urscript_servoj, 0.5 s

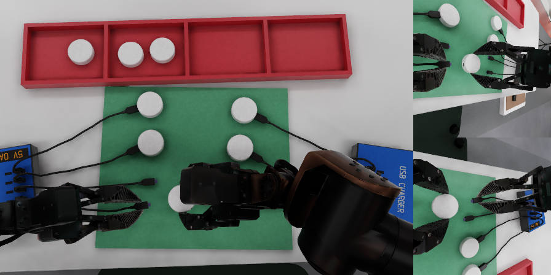R joints -47 -38 70 -113 -25 49 33, 362 38 49, 1 61 -80, 100 -2 0, 49. L joints -31 69 -63 -113 32 13 -33, 346 123 51, 13 -73 -67, -99 -17 -1, 12. Camera 298 4 842, 21 -1 -98, 1 -100 1
servoj([-0.8208, -0.6553, 1.2281, -1.9644, -0.4405, 0.8532, 0.5826]) # right
rq_move(124) # right
servoj([-0.5493, 1.2102, -1.1068, -1.9778, 0.5591, 0.2281, -0.5708]) # left
rq_move(223) # left

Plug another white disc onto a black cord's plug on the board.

servoj([-0.7102, -0.6028, 1.1265, -2.0343, -0.4702, 0.9998, 0.4349]) # right
rq_move(164) # right
rq_move(254) # left
